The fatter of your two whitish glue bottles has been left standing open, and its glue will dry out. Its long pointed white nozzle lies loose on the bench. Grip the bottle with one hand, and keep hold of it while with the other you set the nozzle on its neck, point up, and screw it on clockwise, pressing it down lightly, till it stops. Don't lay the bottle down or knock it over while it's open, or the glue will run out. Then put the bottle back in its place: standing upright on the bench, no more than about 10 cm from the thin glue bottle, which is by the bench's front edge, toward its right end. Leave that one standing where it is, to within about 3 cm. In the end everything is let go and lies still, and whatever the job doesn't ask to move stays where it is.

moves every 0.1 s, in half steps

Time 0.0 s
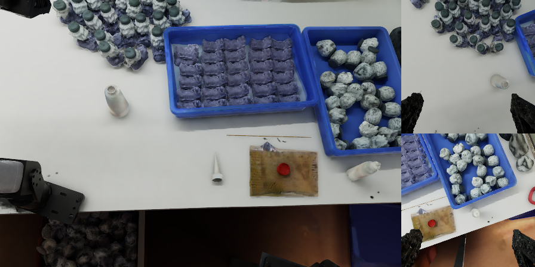C569 R604599291513588546595501470094 L433602342514590541596498472094

R491508508498498502500 L502510502500504498500
R481516518495496507500 L507520505497510496500
R461530532490492512495 L513540506496520491500
R447542542486492515495 L520548509499528486500
R444544541486494515500 L520548511501532484500
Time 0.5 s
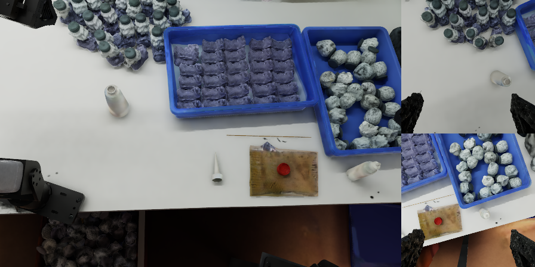C569 R598604296506590542597505476090 L434610342518592535594494466094

R442546537486496515494 L526540509507534480500
R441544535486496515495 L530534511512538475500
R436546536484496513500 L532540506511538473500
R456532526490500510500 L527518505512530479500
R451534521487500508495 L529514503516532479500
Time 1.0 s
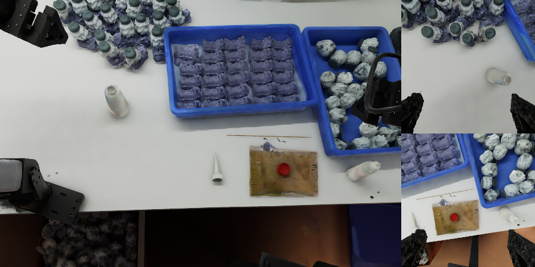C569 R586612302496594533598511482084 L436622343532590529586484452094

R444536518487498508495 L529516501520532476500
R429546521483494509500 L528532495517534472500
R450538515485498507500 L526512495516528477500
R451538511485500505495 L528506497522528476500
R444538506485500505495 L528508495526528473500
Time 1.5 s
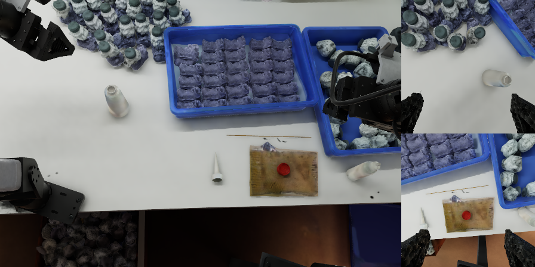C569 R575619305490596525598514486077 L438630342546585527577478440094

R426546506481496506500 L528524487523530471500
R448538504484500503500 L525508491522526476500
R449540499482500501500 L527500493526526475500
R444540494482500501500 L527502491529526472500
R427548491480496500500 L527514483529526470500
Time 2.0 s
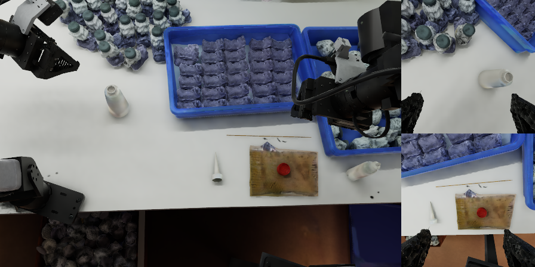C569 R562626306487598515598515490076 L440639340558577527567474430094

R448540491482498499500 L524502487524522475500
R451540487483500497491 L524494487530520474500
R448540483481500495491 L526494487533520471500
R433548476479496494500 L526506475533522468500
R452540480481498495500 L523494483528518475500
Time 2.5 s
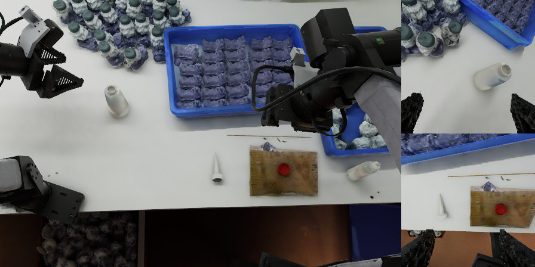C569 R548633304486599504599514495067 L442646336569567528557473422094

R457540475482500493500 L524488485532516474500
R454540472482500491500 L525490483536516473500
R438548463478498490500 L526498473537516469500
R454540470482498491500 L521488480530514474500
R461542466482500489491 L519482482534512473500
